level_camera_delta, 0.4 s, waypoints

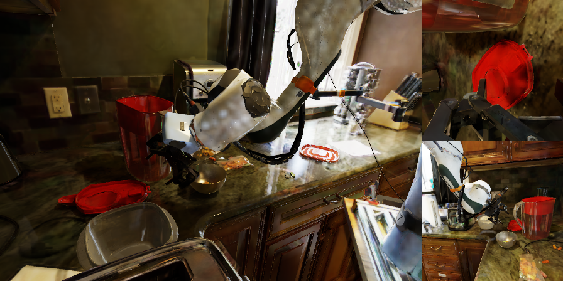R -127 301 532, -61 67 42, 63 73 -26, 76. Camera 413, 1 37 93, 100 -4 0

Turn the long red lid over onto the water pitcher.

R456543508506495504501
